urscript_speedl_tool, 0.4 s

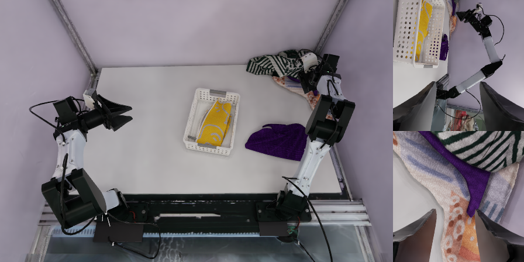R 504 863 738, 5 70 71, 89 -36 29, 43. L -266 697 480, 75 21 63, 21 -97 8, 50. Camera 953, -2 87 50, 100 3 0

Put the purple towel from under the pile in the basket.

speedl(in_tool([-0.005, 0.007, 0.009, -0.04, 0.00, 0.02]), a=5) # right
rq_move(124) # right
speedl(in_tool([0.000, 0.000, 0.000, 0.00, 0.00, 0.00]), a=5) # left
rq_move(104) # left
